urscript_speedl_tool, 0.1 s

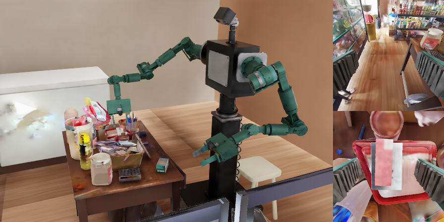R -299 784 1887, 10 94 -33, -96 -1 -30, 75. L 151 700 1278, -89 35 -30, -33 -2 94, 80. Camera 948, 0 34 94, 100 0 0

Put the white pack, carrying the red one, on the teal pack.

speedl(in_tool([-0.018, -0.001, 0.038, 0.00, 0.00, 0.00]), a=5) # right
rq_move(22) # right
speedl(in_tool([0.000, 0.000, 0.000, 0.00, 0.00, 0.00]), a=5) # left
rq_move(0) # left
